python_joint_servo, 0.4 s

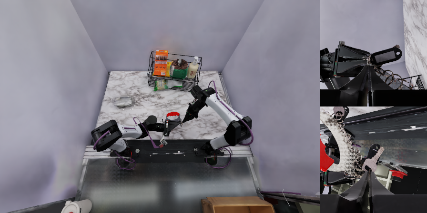R joints 24 85 73 -80 -32 55, 160 -108 189, -24 48 -84, -56 -78 -28, 2. L joints -60 80 22 51 36 107, 137 -65 183, -10 -99 -11, 23 8 -97, 1. Camera -162 59 956, 49 -1 -87, -1 -100 1
right.servo_j([0.418, 1.481, 1.283, -1.390, -0.554, 0.960])
right.gripper.move(0.002)
left.servo_j([-1.042, 1.402, 0.387, 0.896, 0.624, 1.866])
left.gripper.move(0.001)

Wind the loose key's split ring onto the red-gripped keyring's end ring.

right.servo_j([0.439, 1.537, 1.288, -1.420, -0.796, 1.133])
right.gripper.move(0.000)
left.servo_j([-0.862, 1.340, 0.342, 0.988, 0.929, 1.839])
left.gripper.move(0.000)
